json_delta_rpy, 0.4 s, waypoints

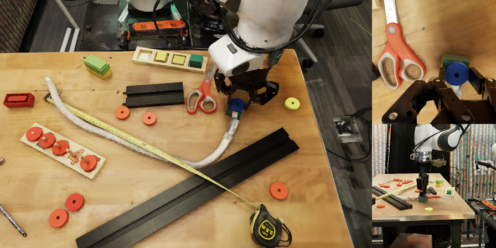R 578 260 46, 0 0 -100, 36 93 0, 35. Camera 892 125 541, -46 1 -89, 3 100 -1

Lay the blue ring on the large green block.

{"arm": {"position": {"x": -0.5, "y": -0.9, "z": 0.5}, "rotation": {"roll": -0.1, "pitch": 0.0, "yaw": -0.3}, "grip": 0.70}}
